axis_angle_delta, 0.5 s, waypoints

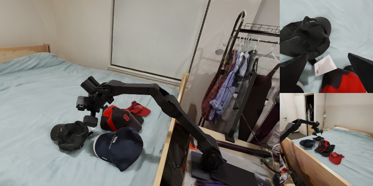R 622 19 152, 59 -11 -80, 41 -81 41, 86. Camera 212 536 592, 24 -88 -42, -94 -31 11

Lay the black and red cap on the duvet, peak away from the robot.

position: -8.6 -14.6 0.5; rotation: 0.52 0.29 -0.80 41.7; gripper: 8.6
